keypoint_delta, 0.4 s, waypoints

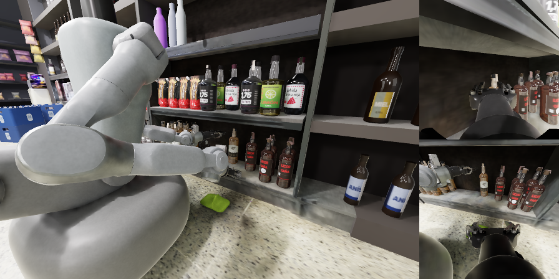R 89 390 688, 27 59 76, 95 -3 -32, 97. L 109 276 1095, 89 -3 46, 46 0 -89, 47. Camera 517, 0 29 96, 100 0 0

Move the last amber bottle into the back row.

L552509506503502490502502500
